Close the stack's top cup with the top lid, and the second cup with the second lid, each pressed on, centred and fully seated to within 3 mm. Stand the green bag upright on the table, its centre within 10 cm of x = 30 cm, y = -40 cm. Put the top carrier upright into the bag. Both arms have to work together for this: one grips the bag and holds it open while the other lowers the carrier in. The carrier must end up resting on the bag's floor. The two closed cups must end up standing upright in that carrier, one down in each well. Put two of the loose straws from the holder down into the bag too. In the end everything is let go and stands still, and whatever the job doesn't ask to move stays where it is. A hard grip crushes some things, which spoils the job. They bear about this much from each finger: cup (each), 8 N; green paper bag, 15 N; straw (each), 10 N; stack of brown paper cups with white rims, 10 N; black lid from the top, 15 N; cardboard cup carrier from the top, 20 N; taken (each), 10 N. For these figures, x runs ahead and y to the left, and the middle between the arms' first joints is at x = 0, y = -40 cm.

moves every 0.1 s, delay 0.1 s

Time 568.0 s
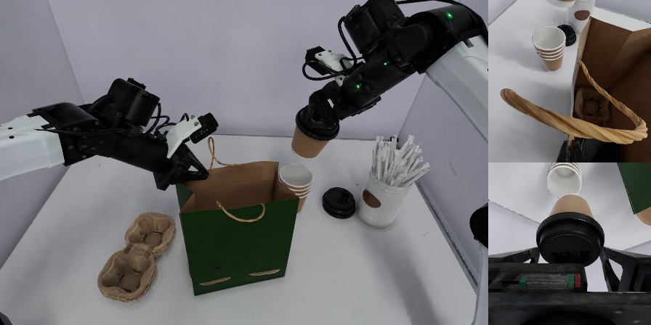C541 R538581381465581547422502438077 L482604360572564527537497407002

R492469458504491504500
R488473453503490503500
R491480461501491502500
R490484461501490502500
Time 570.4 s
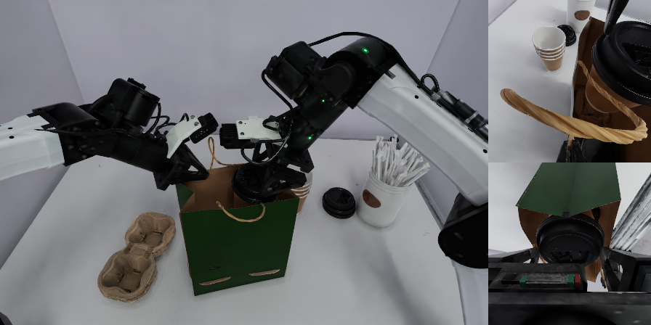C541 R506597351454589502516511402077 L482604360572564527537497407002

R498546489497492483500 L499501510494500499500
R502539490498495484500 L499501511494500498500
R506545491497497483500 L500502510494501498500
R509553493496499481500 L500502509494501499500
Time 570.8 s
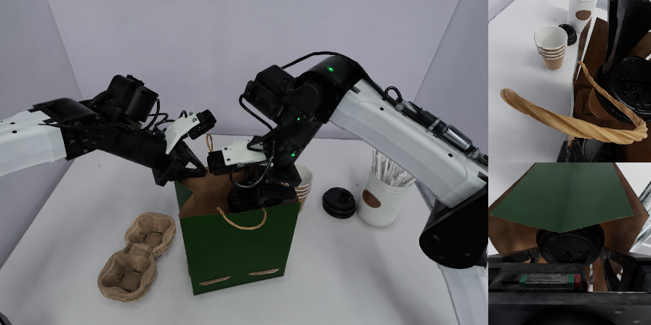C541 R504607349463593499524508403077 L481604362573564525537494407002

R509545494496499484500 L501502507495501499500
R508541497496499489500 L501503507496501499500
R508538499496499492500 L501504506496501499500
R509536499496499496500 L501503506496500500500
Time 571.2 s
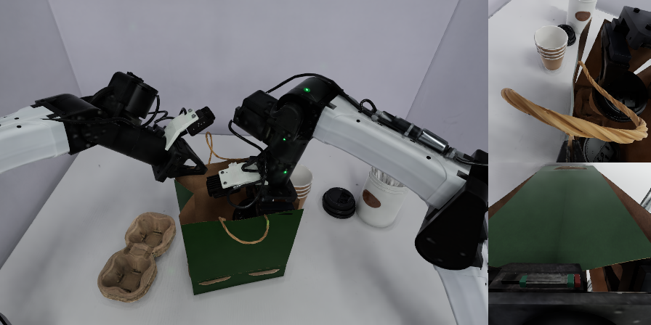C541 R506619349476597496525502403077 L481604363574564523537491408002

R510527501498499500500 L501503506496500500500
R509517501499499505500 L501503506497500500500
R508506502500500508500 L500504506
R507497499499500508500 L500504506
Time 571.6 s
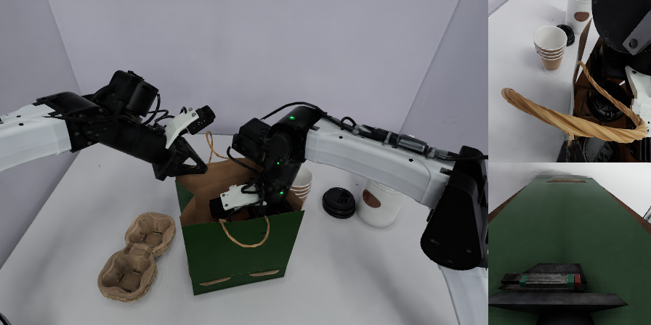C541 R508632349479598493526499404077 L481604363574564522536489407002

R504496498498499508500 L499504506
R503498497498499507500 L499503506
R505501495497499506500 L499503507
R505499495497499505500 L500503506
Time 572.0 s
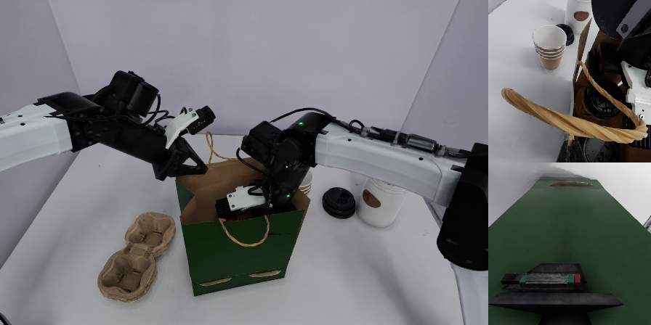C541 R509634350474596494526501403077 L481604364574564521536488408002

R503497496497499505500 L500502504
R500496497498499506500 L500501502
R499498496498499506500 L500500501499500500500
R500498495498499505500
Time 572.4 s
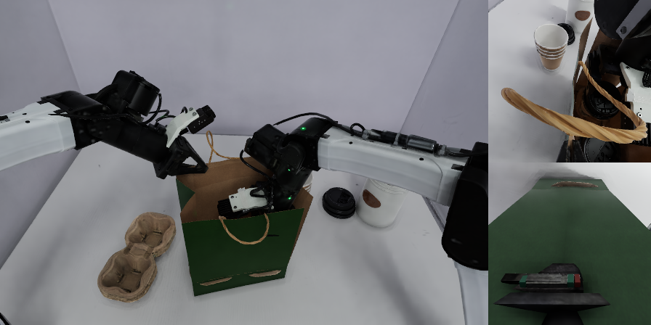C541 R509636351471596494526502403077 L481605365574564520537487408002

R501495495498499504500
R502493494498499503500
R503493494497499502500
R504493493497499502500
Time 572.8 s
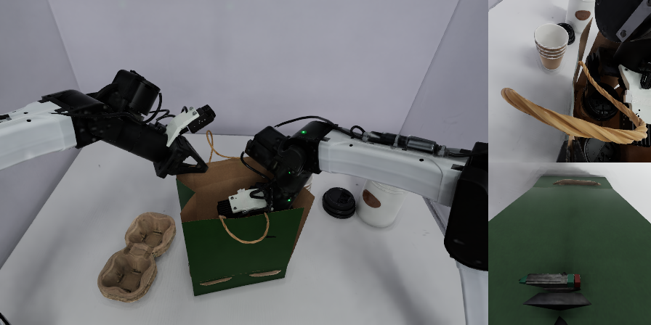C541 R509637351469595495526503403077 L481605365574564520537487408002

R504493493497499502500
R504493493497499502500
R503493495
R502495496
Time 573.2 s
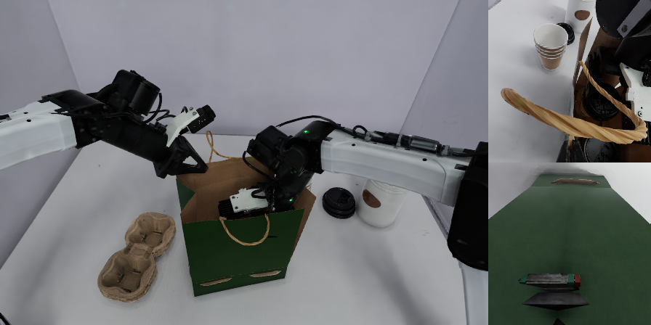C541 R509636350467594494526503404077 L481605365574564520536486408002

R503499496
R502501497
R502501498
R502501499
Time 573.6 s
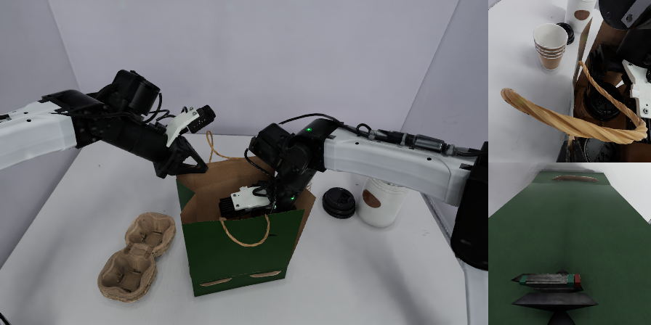C541 R509635350466594493527502404077 L481605365574564520536486408002

hold
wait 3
R501501499
R502501497501502499500
R502501497
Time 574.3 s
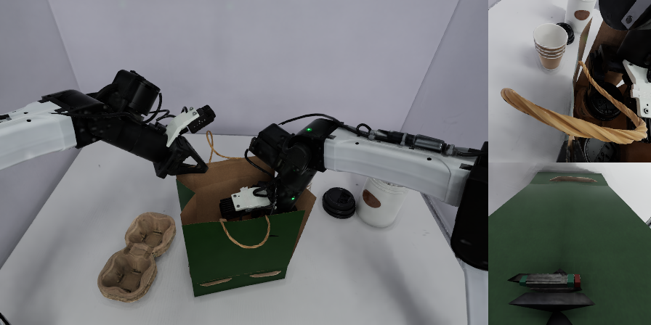C541 R509635349467594492527501404077 L481605365574564520536486408002

R501500498
hold
R499501501
R499501501
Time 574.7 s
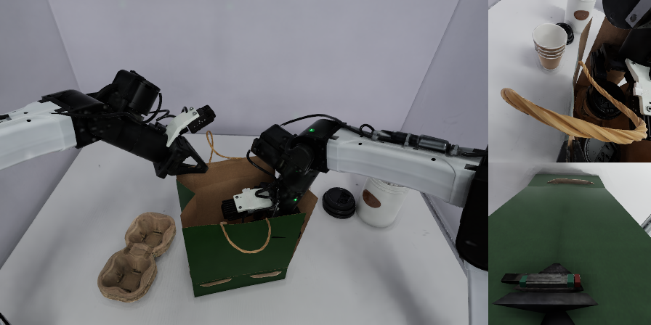C541 R510635349467594492527501404077 L481605365574564519536486408002

R499501502
R500501502
R500501502
hold
hold
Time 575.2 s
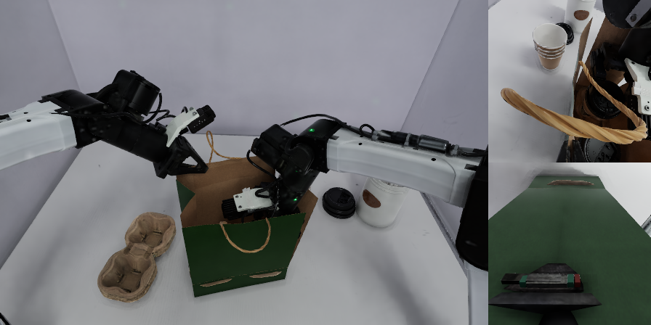C541 R510635349467594493525501403077 L481605365574564519536486408002

hold
R499505500499499500500
R499509500499499499500
R499512500498499498500
R499515500497499498500
R499516499497499497500
R499519499497499497500
R499522499496499496500
R499524499496499496500
R499523499496499496500
R499523499496499496500
R499522499496499496500
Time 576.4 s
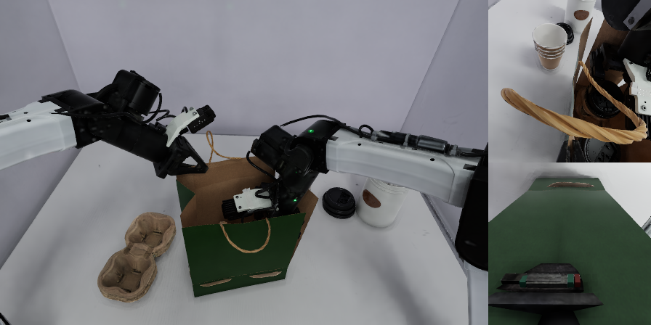C541 R511635349468594493524501403077 L481605365574564519536486408002

R499522499496499496500
R499522499496499496500
R499519499497499497500
R500511499498499498500
R502510498498499497500
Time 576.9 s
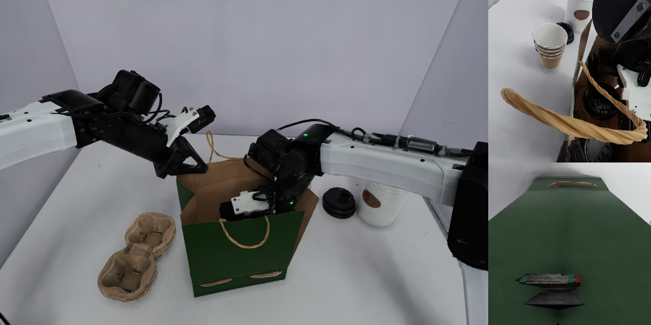C541 R510638350468594492524500403077 L481605365574564519536486408002

R503510498498499497500
R503509498498499497500
R503509498498499497500
R503509498498499497500
R503502499499499498500
R503495499501500500500
R503489499502500501500
R503482499503500502500
R503483499503499502500
R503483499503499502500
R502484499503500502500
R502486499
R501486499
R502486499
R502486499
R502486499
R502486498
R502486498
R502486499
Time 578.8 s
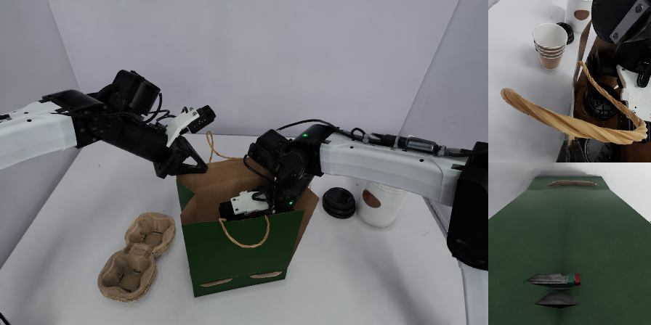C541 R509638350468594492524500403077 L481605365574564519536486408002

R501487499
R500488499
R499491498
R499496498
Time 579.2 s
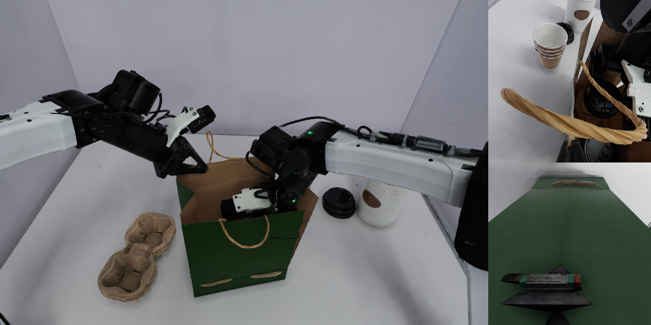C541 R510635350467594494524503403077 L481605365574564519536486408002

R499499498
R499501498
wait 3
R499505500498500499500
R499509500497500498500
R499509500497500498500
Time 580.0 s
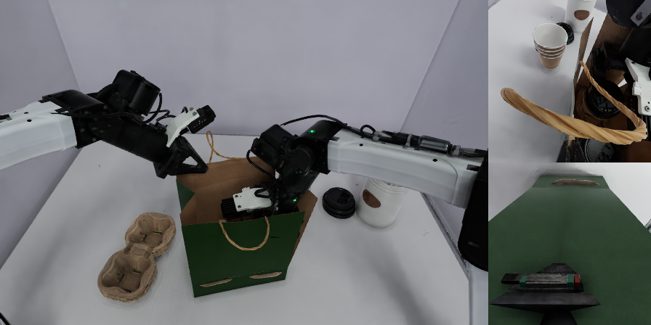C541 R510635349467594494524503403077 L481605365574564519536486408002

R498511500497500498500
R498514501497500498500
R497516501497500497500
R498519501496500497500
R498522501496500496500
R497523501496500496500
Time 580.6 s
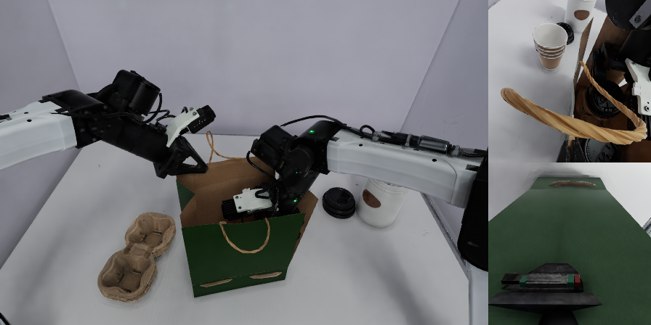C541 R510635349468594494524502403077 L481605365574564519536486408002

R497521501496500497500
R498519501496500497500
R498517502497500497500
R498516502497500497500
